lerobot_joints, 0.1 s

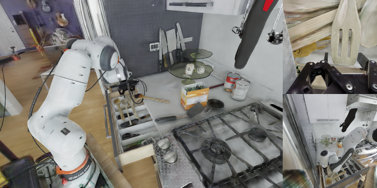R joints 17 40 21 -103 -30 144 -11, 549 383 -95, 11 -1 -99, -90 42 -10, 67. Camera 44 -478 590, 49 66 -57, 75 -65 -10
{"j1.pos": 16.6, "j2.pos": 40.4, "j3.pos": 20.5, "j4.pos": -102.8, "j5.pos": -29.8, "j6.pos": 143.7, "j7.pos": -10.6, "grip.pos": 78}

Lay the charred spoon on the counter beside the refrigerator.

{"j1.pos": 16.2, "j2.pos": 39.0, "j3.pos": 21.1, "j4.pos": -103.5, "j5.pos": -29.2, "j6.pos": 143.0, "j7.pos": -10.9, "grip.pos": 78}
